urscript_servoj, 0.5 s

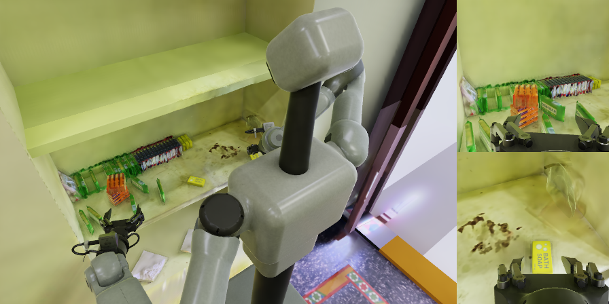R joints 54 41 -102 142 137 33 83, 399 -224 61, 62 -24 -74, -37 -93 0, 62. L joints 134 -47 -87 -127 -57 4 27, 355 369 125, 89 -37 -27, -39 -92 0, 89. Camera -353 424 926, 62 -42 -66, -55 -83 0
servoj([0.9356, 0.7163, -1.7823, 2.4794, 2.3825, 0.5822, 1.4554]) # right
rq_move(78) # right
servoj([2.3315, -0.8192, -1.5195, -2.2086, -0.9897, 0.0767, 0.4631]) # left
rq_move(1) # left

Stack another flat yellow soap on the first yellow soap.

servoj([0.9016, 0.7367, -1.8184, 2.4496, 2.3346, 0.6154, 1.4397]) # right
rq_move(75) # right
rq_move(0) # left
